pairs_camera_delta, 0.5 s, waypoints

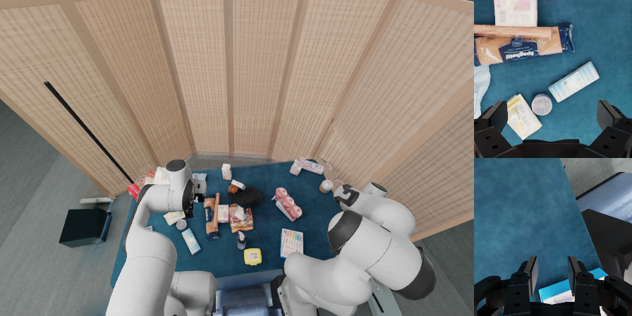R 538 387 991, -24 80 55, -32 48 -82, 30. L -215 238 903, 0 65 76, 5 76 -65, 85. Camera 1166, 0 -63 -77

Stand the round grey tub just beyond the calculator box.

R: position x=+101 y=+59 z=-70 rotation rx=+8.4 ry=+21.3 rz=+11.4 grip=+1
